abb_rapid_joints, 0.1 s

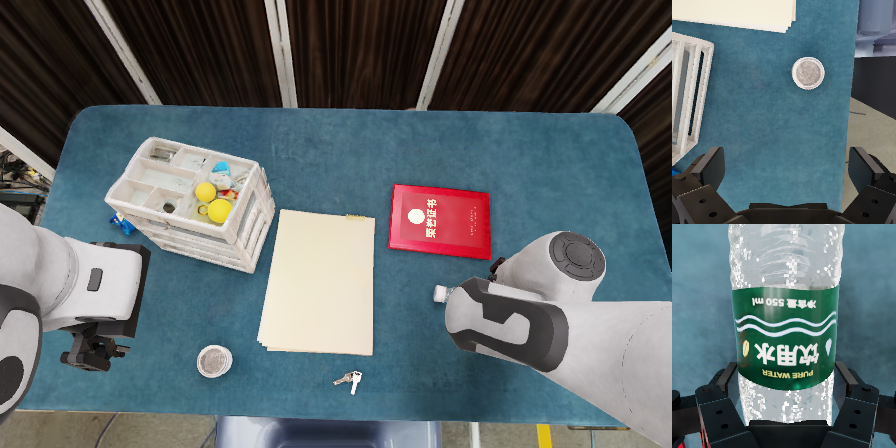R joints -3 9 -7 -157 4 166 44, 382 -329 37, -1 0 -100, -97 24 1, 61. L joints 0 -40 0 -154 0 112 46, 325 249 306, -2 0 -100, -100 2 2, 85. Camera 243 -28 859, 35 0 -94, -1 -100 0
T_ROB_R: MoveAbsJ [-3.1,9.5,-7.5,-156.9,4.5,165.8,43.7], vmax, fine, tool0;
T_ROB_R: g_MoveTo 60.6;
T_ROB_L: MoveAbsJ [-0.4,-40.2,0.5,-154.0,0.2,112.3,46.1], vmax, fine, tool0;
T_ROB_L: g_MoveTo 85.0;

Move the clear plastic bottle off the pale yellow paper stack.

T_ROB_R: g_MoveTo 84.7;
T_ROB_L: MoveAbsJ [-0.8,-39.5,-0.1,-153.9,-0.3,112.9,45.5], vmax, fine, tool0;
T_ROB_L: g_MoveTo 45.0;
